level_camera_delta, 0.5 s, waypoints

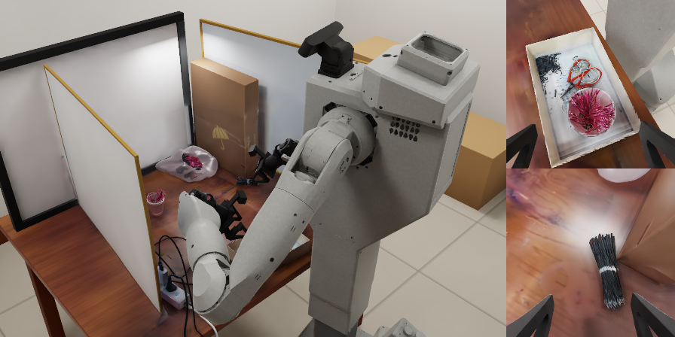R 13 1259 1796, -62 74 27, 27 -12 95, 67. L -34 1163 1364, 70 67 24, 31 1 -95, 89. Camera 1337, 0 56 83, 100 0 0

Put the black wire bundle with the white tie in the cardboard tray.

R536510516487505504501 L500500500500499500501
